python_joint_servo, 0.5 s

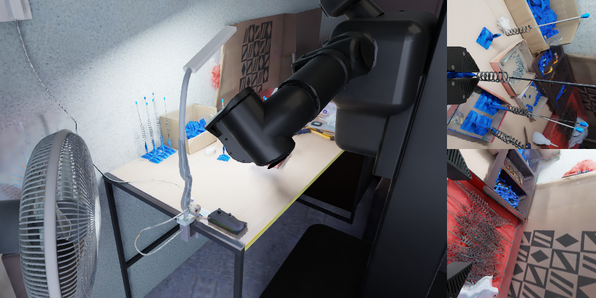R joints 26 -21 -51 -133 -9 52 63, 374 -457 150, 76 31 -58, 37 -93 -1, 108. L joints 22 84 -18 -149 62 21 18, 289 95 97, 50 -58 -64, -73 -69 4, 8. Camera -230 981 626, 51 -72 -47, -81 -59 1
right.servo_j([0.462, -0.368, -0.882, -2.316, -0.162, 0.904, 1.094])
right.gripper.move(0.108)
left.servo_j([0.392, 1.465, -0.309, -2.600, 1.075, 0.361, 0.318])
left.gripper.move(0.008)

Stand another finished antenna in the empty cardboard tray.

left.servo_j([0.397, 1.353, -0.358, -2.663, 1.073, 0.435, 0.486])
left.gripper.move(0.000)
